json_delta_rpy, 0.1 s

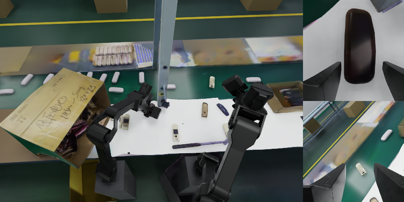R 221 -357 374, 82 -46 -34, -58 -64 -51, 32. L 337 28 43, 27 -23 -94, -52 -85 6, 47. Camera -154 27 894, 55 -3 -84, -5 -100 0

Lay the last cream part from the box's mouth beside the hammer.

{"right": {"grip": 0.38}, "left": {"position": {"x": -0.4, "y": 0.5, "z": 4.5}, "grip": 0.57}}
